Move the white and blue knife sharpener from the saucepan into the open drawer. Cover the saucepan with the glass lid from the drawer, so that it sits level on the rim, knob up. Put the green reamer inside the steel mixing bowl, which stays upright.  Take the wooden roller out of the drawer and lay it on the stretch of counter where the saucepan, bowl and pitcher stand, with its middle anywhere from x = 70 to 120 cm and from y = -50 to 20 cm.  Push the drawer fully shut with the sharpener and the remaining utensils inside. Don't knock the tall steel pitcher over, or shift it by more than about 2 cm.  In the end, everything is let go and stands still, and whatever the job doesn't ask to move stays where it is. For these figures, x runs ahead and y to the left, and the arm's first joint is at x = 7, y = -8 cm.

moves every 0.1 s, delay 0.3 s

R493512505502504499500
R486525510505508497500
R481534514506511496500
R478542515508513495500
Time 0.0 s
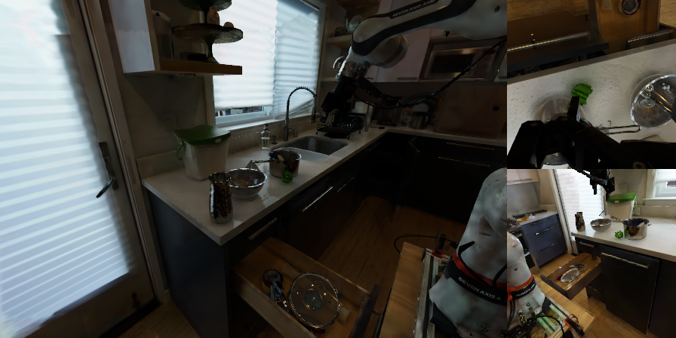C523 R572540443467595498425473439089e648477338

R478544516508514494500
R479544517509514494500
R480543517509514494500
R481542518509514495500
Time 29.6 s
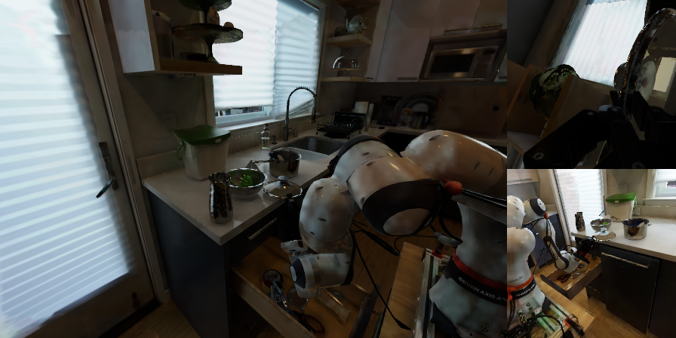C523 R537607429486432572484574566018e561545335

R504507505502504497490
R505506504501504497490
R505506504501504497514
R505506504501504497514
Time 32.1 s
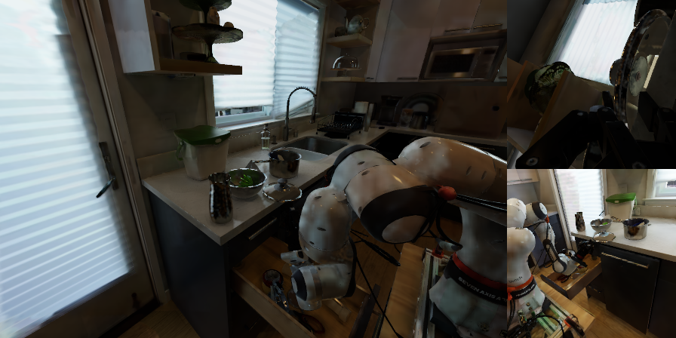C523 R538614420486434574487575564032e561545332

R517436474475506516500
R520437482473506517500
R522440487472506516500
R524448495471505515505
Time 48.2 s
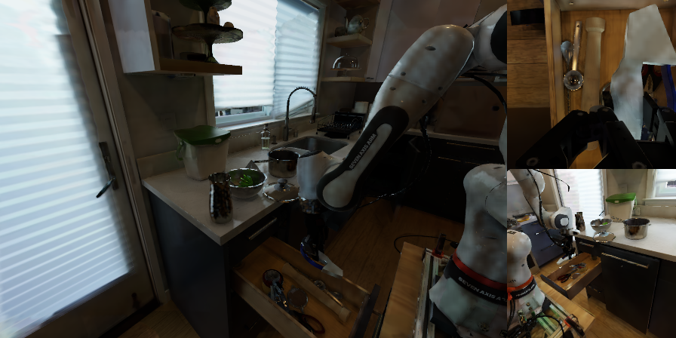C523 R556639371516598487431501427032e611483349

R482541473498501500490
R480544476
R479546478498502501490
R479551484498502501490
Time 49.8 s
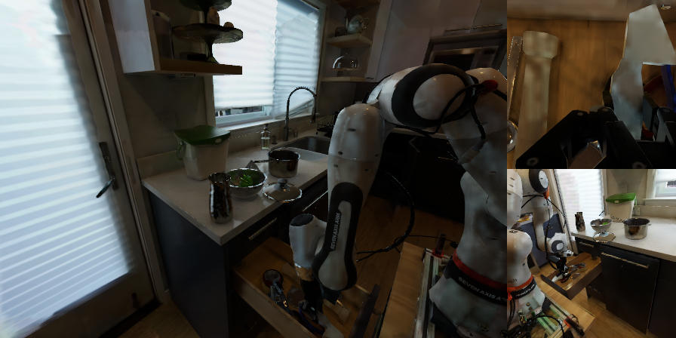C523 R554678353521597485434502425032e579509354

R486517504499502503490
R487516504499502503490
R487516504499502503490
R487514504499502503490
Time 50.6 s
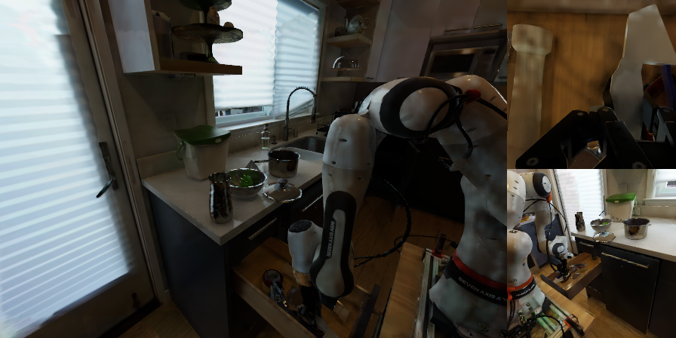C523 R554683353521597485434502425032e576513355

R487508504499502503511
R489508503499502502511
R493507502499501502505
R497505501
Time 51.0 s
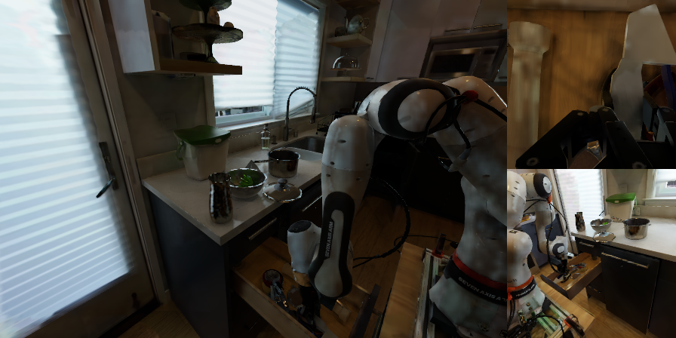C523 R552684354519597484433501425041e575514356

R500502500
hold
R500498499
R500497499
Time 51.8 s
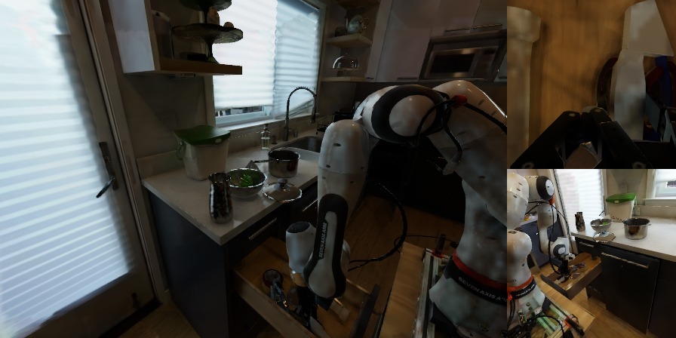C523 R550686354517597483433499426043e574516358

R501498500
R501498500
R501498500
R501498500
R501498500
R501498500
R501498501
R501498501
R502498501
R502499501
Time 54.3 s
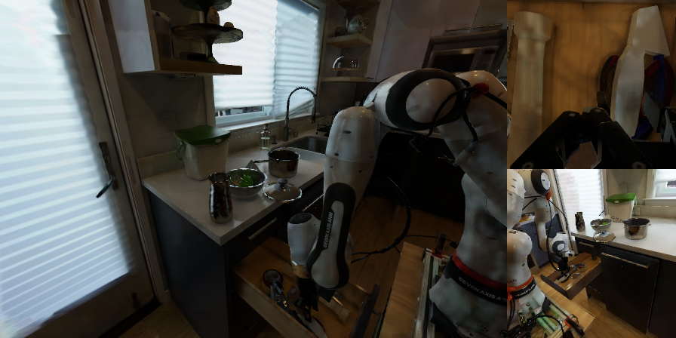C523 R551675357516598485433500426043e580507355

R524497517509502503507
R518499516508502503507
R516500517508502503505
R514500516507502503500
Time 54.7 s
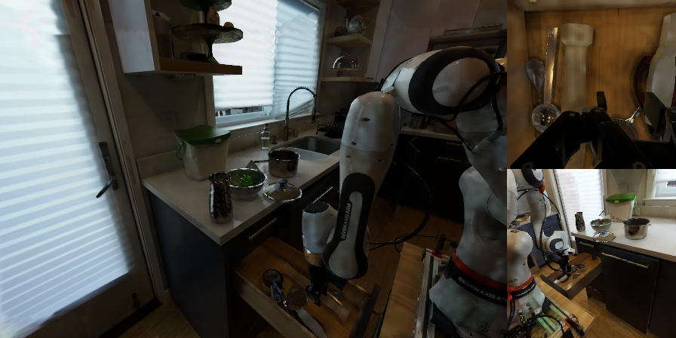C523 R561671364514599495430506429045e585501351

R511500514506501503500
R508501511505501502500
R506501509505500502500
R504502508504500502500
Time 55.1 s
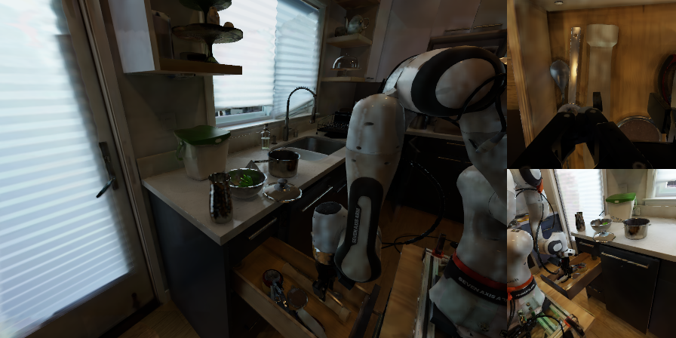C523 R566670369512599502428510431050e584501350

R501502505503500502500
R502503505503501502500
R502504507503501501500
R502504506503501501500
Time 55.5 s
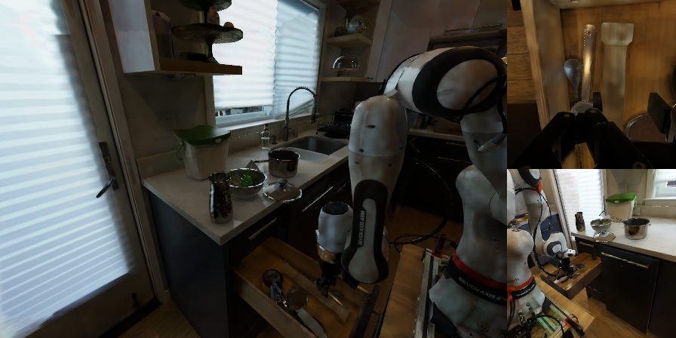C523 R569670371510599506428511432050e584501349

R500504505
R499505503
R498505502
R497505502
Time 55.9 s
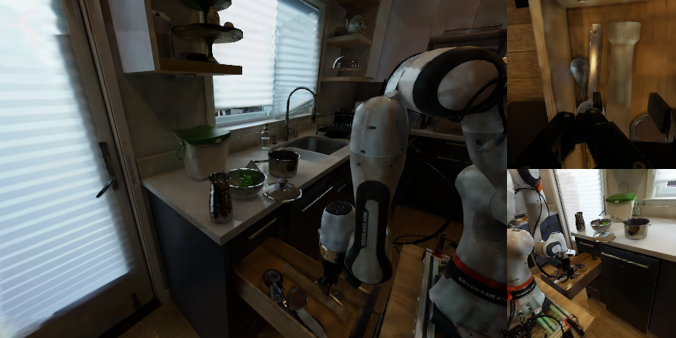C523 R570669373510599507427512433050e584501348

R497505502
R497505502
R497505501
R498505501
R497505500
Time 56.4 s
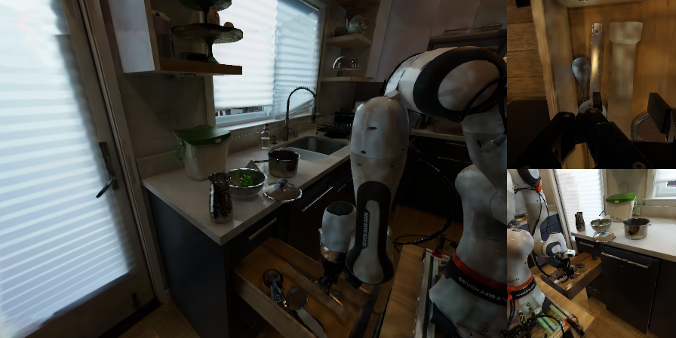C523 R570669373509599508427512433050e584501348

R497503500
R496502500
R497501500
hold
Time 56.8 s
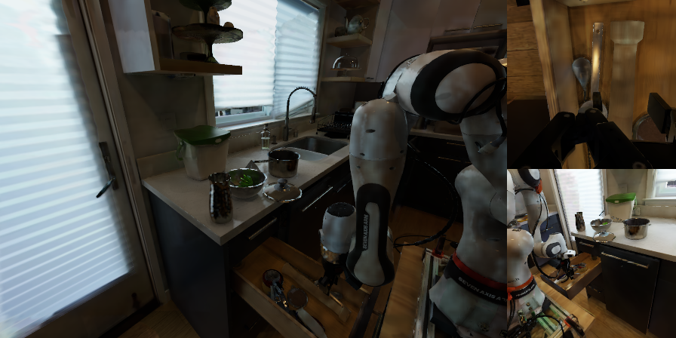C523 R570670373509599509427513433050e583502348

hold
hold
hold
R500515500
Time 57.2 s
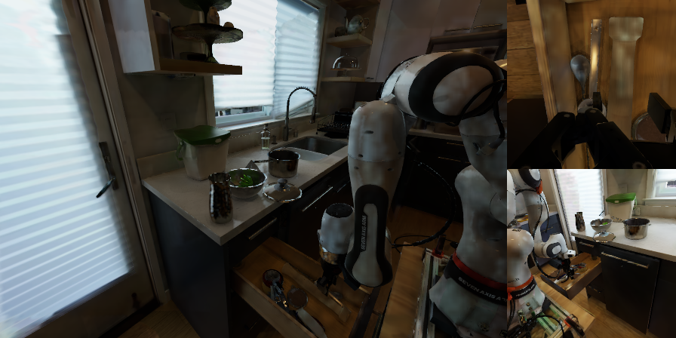C523 R570671373509599509427513433050e581504349

R500529501
R499539503
R500544504
R500545504
R499536502
R498528501
R497517501
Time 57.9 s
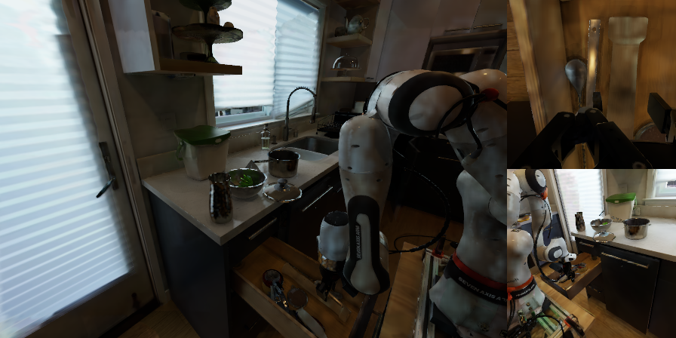C523 R570681374510599509427513433050e576511352

R497508501
R497503501
R498500501
R499500501499501501460
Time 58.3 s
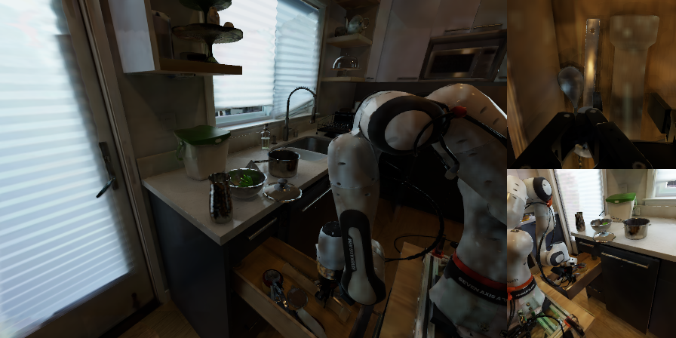C523 R570688374510599509427513433050e572519354

R500500500499501501460
R500500500499501501460
R500499500500500501463
R500499500500500500468
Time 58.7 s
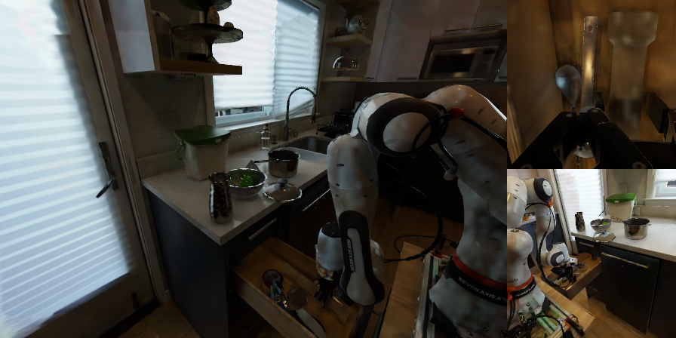C523 R569688374509599508427513433034e572519355

R501499500500500500468
R501499500500500500468
hold
hold
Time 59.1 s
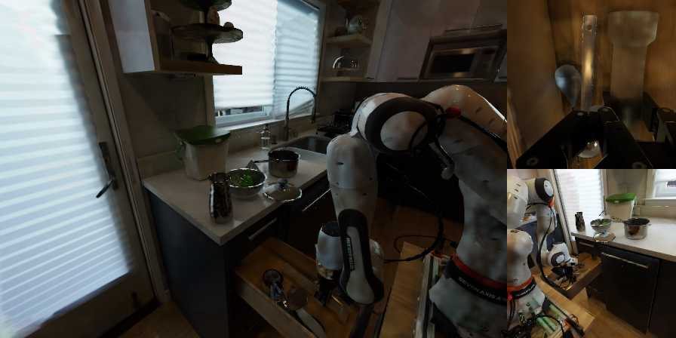C523 R569688374509599508426512433032e573518355

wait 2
R501483500
R501467500
R501445500
R501427500
R502414498
R503429495
R504428491
R506447490
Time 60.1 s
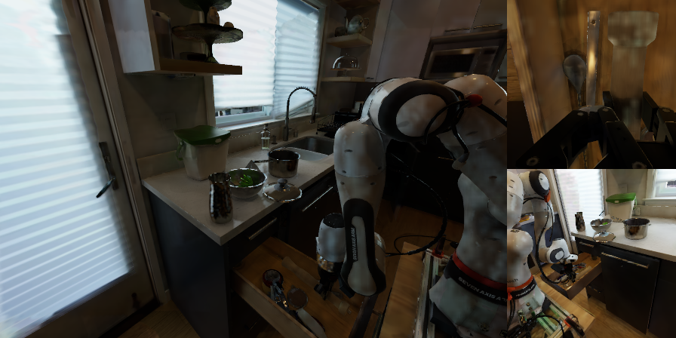C523 R568676376509599509426513434032e579508351

R507461492
R505475491
R504485493
R503490495
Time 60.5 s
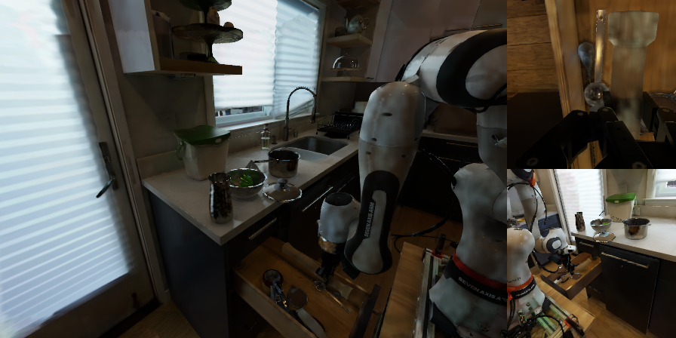C523 R569659375509599510427513433032e591494343

R501492496
R500493496
R499493496
R499494497
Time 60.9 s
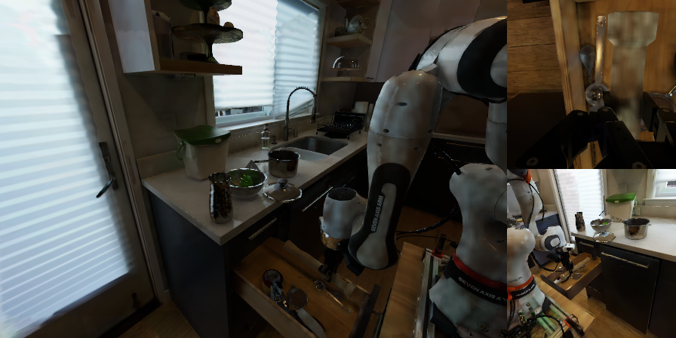C523 R570658375509599509427513433032e595491342

R500496499
hold
hold
hold
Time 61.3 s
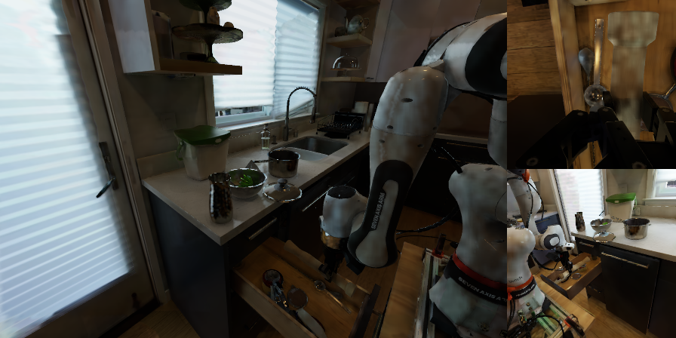C523 R569656374509599508426512434032e596490341

hold
R499502501
R499502501
R499502501
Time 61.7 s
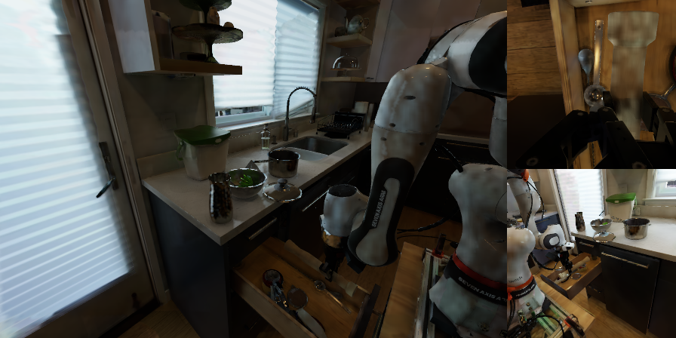C523 R570656374509599508426512433032e597490342

R499502501
R499502501
R499502501
R511502510500506501490
R522502520499512502490
R528502524498514502490
R534501529498516503490
R535499529498518504490
R535496529498519505490
R535493529498519506490
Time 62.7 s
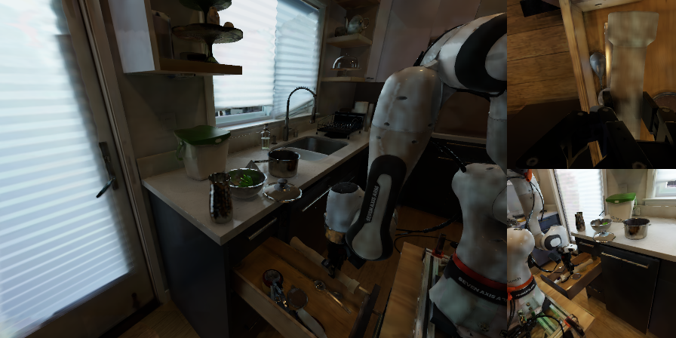C523 R577657380510599505418511443032e598490348

R534491530499518506490
R533487530499517506490
R532485531499516505490
R531483530499516505490
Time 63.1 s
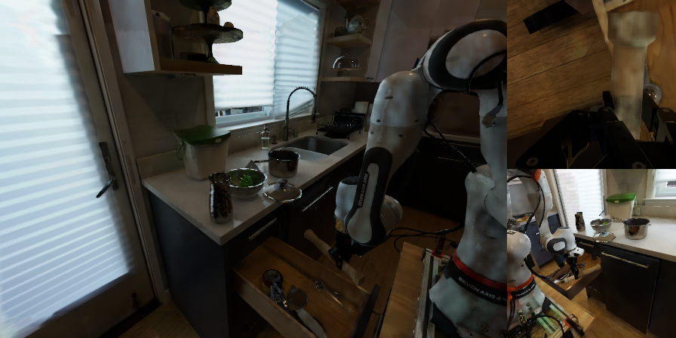C523 R588658389507600500409506460032e604489360

R529480529499515505490
R528478528498514505490
R527477528498513505490
R524474529498511504490
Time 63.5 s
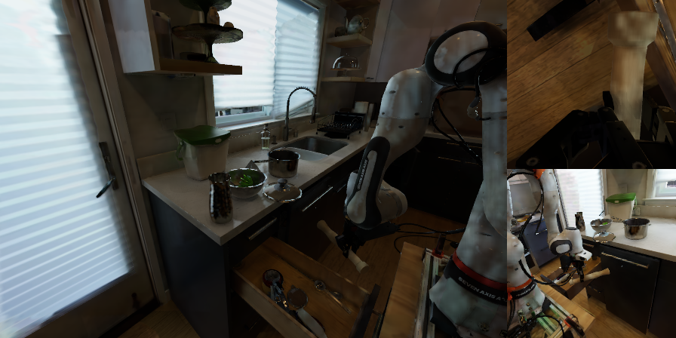C523 R598655400503600498403502476032e614487367

R522472531498510504490
R519470532498508504490
R519468534498507504490
R522459541498506504490
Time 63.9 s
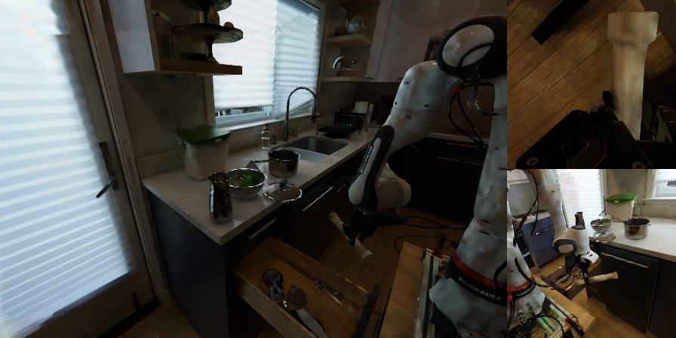C523 R608649410498600496400498491032e624484366

R525451547499505504490
R525442551499503503490
R524436552500501503490
R519433552500498503490
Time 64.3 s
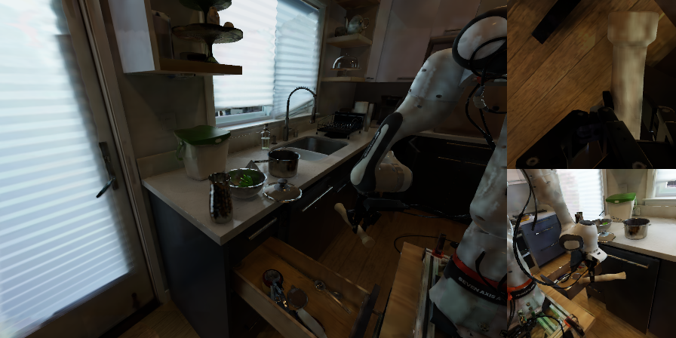C523 R614641420494600495400494498032e631481361

R516433552500496502490
R511436554500495502490
R509441556500494501490
R505451553499494500490
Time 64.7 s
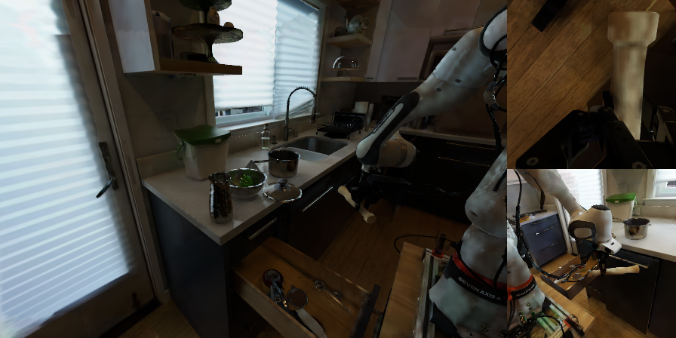C523 R619622436489599495401489498032e638478355

R502460551499495499490
R498471549499495499490
R495480549498495499490
R492486549498495499490
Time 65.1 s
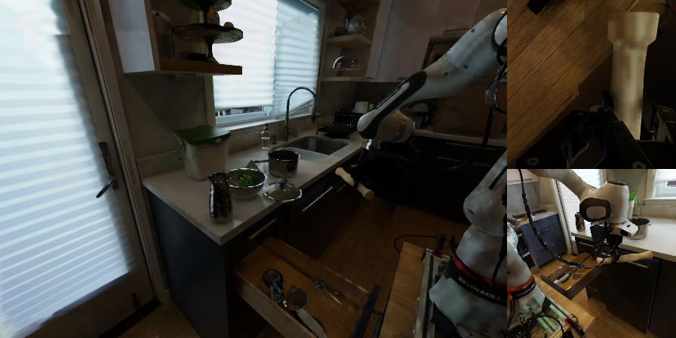C523 R619603452484599496402484493032e639478354

R487491550498496500490
R483493551498496500490
R480495551498496500490
R475499551498496500490
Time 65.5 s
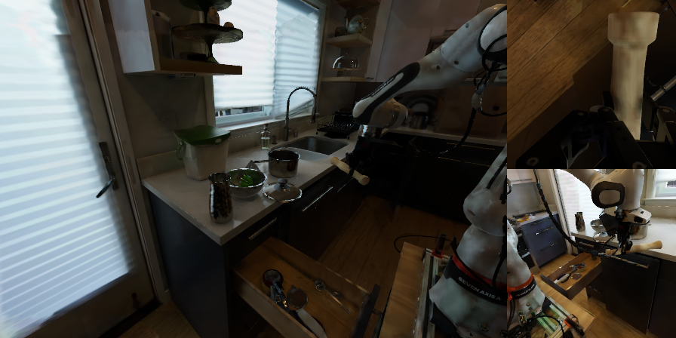C523 R617596463484599496402483488032e638479359

R471502551499496501490
R469505550499496501490
R467508549499496500490
R467509549498496500490
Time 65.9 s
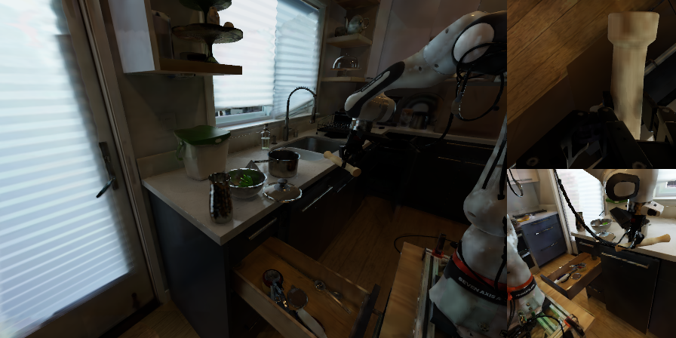C523 R612593475482598495403481484032e634483368

R466510548498496500490
R465511548499495501490
R465512549499495501490
R466513548499496501490e478541545
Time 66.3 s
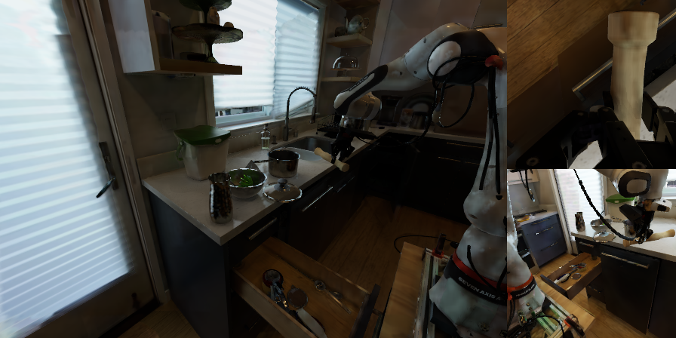C523 R603592487480598495404479480032e629488378

R466514548499496501490
R466516548499496500490
R467517548499496499490
R469524543499497499490
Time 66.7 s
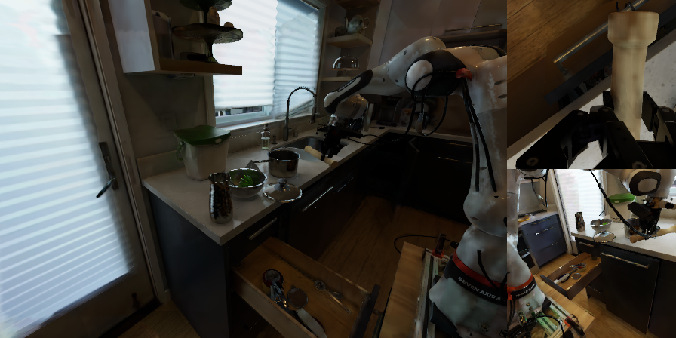C523 R593593499477597494406476476032e625496388

R471530538
R475534531499498499490
R479532525
R484526519
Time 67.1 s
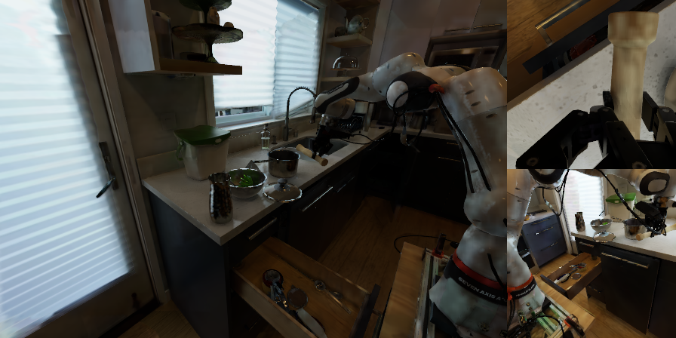C523 R585596509476597494407476472032e621506397

R488522514
R490520510
R492519508
R492519506
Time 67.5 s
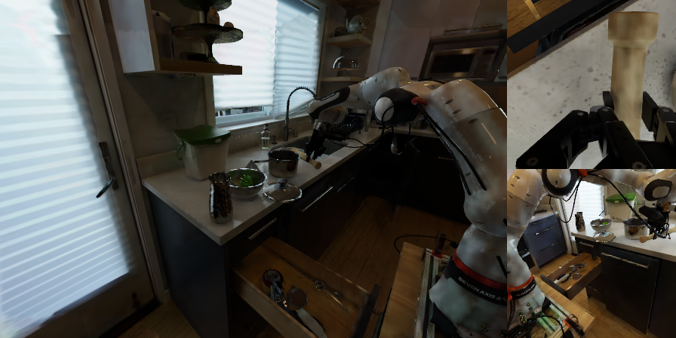C523 R581602514477597494408476469032e619515402

R492520505498502500490
R493518504498502500490
R493518504498502500490
R493518504
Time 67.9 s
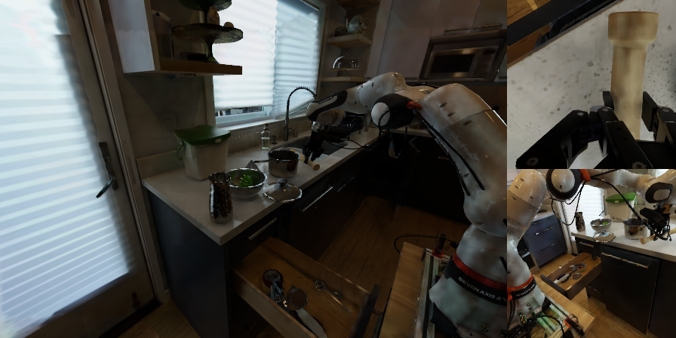C523 R579605516477597494408476469032e618518404

R494516504
R495514503
R495512503
R496511503
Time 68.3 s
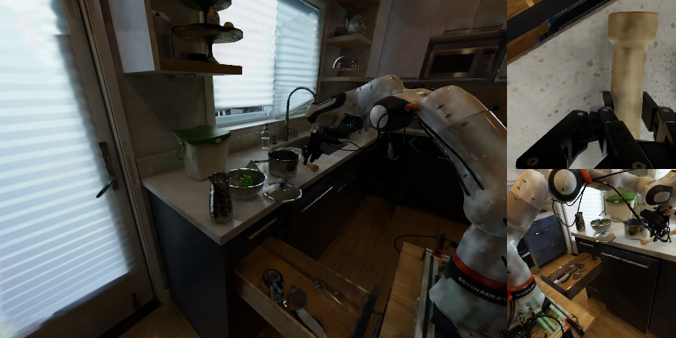C523 R579607516476597493408475469032e618519405

R495510502499503499522
R496510502499503499522
R496510502499503499522
R498508502499502499515
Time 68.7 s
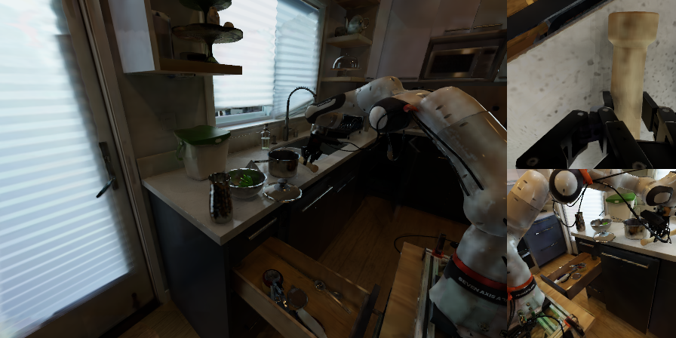C523 R578608517476597493408475469035e618521406

R500506501499501499505
R501504500
R502501499
R502499499
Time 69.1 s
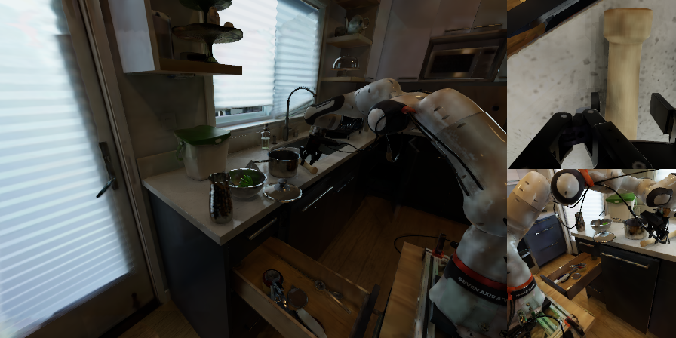C523 R577610517476597493408475471054e618522406

R502498498
R501499498
R501500498
R502500498
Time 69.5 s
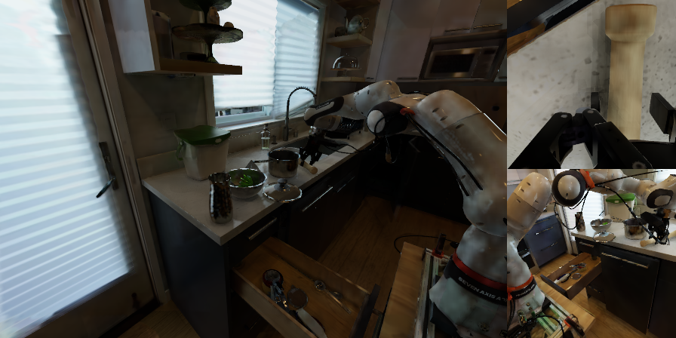C523 R577610517476597493407475471054e618523407

R502500499
hold
hold
hold
hold
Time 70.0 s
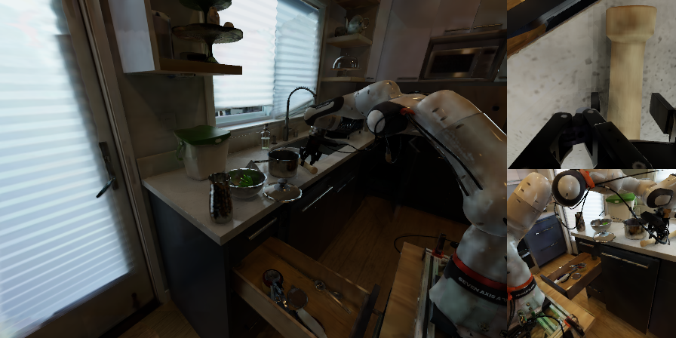C523 R577610517477597492407476471054e618523407

R503485500
R506472501
R510455497501500500500
R513443492
R512448477504499500500
R509458464505498499500
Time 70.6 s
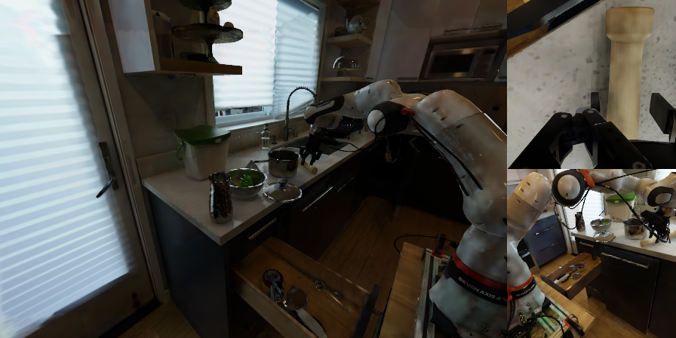C523 R578606518477597492407476471054e618521406

R508470451505497499500
R503480443507496499505
R500486439508496499505
R499488438508495499500
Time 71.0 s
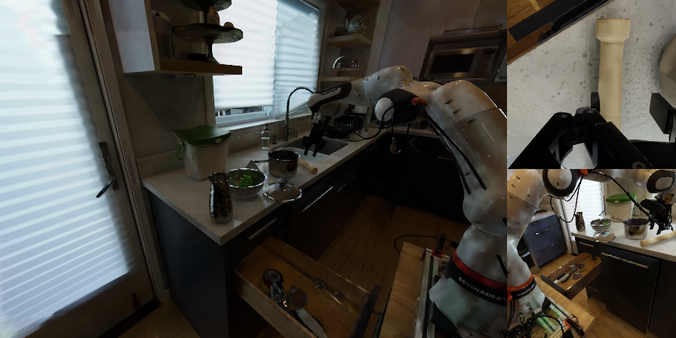C523 R580591514477597496407477470054e620511399

R495491438508495499500
R492493440509495500500
R490495442509496500500
R487497444509496500500
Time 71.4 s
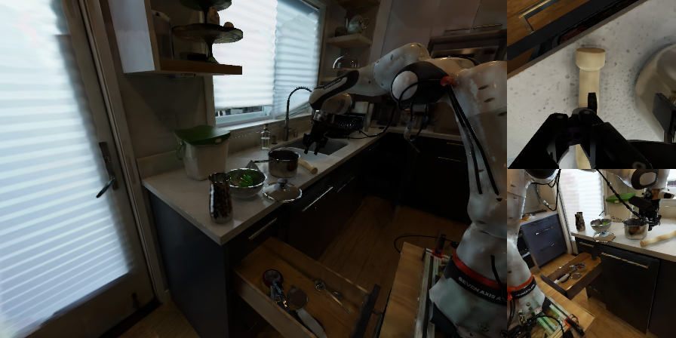C523 R576586499479598502409481464059e620496385

R485498446509497500500
R483498449509498500500
R480499450509498500506
R479499452509498500506
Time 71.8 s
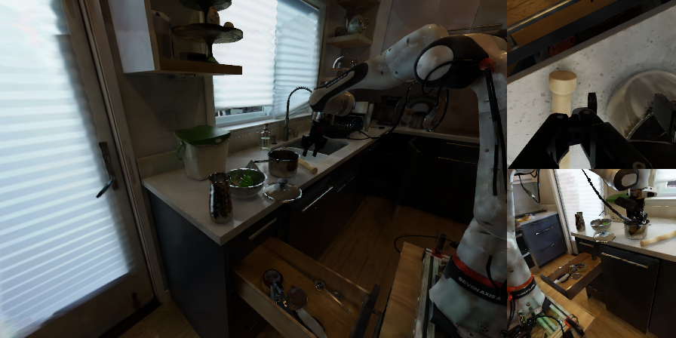C523 R569585485480598508410485458059e622487373

R479499453509498501505
R478499455509498501500
R479499456508499501500
R479499458508499501500
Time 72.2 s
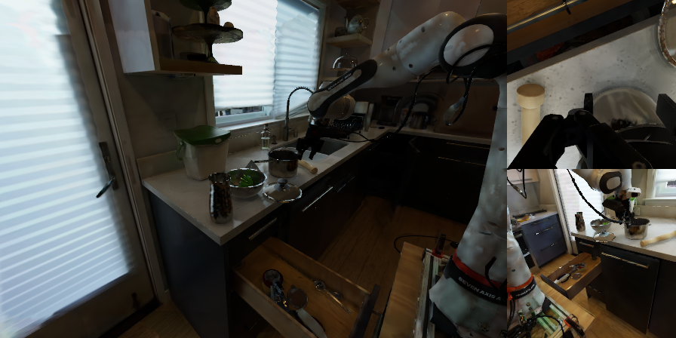C523 R561585474481597513412489454065e624483364

R478500459508499501500
R477500460508498501500
R476500460508498501500
R486500472506499502500
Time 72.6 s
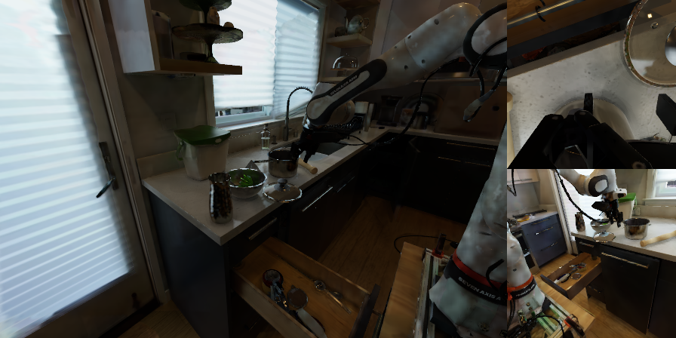C523 R552586462482596519413493451065e626481358

R488499475506500502500
R491499479506500502500
R491499479505500502500
R490499479504500502500
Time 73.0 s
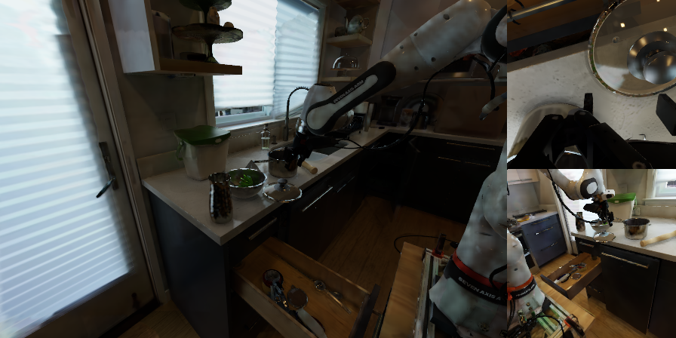C523 R544586452482595524414497448065e626479354

R492499482504500502500
R495499486504500502500
R498499490503500502500
R500499491502500502505
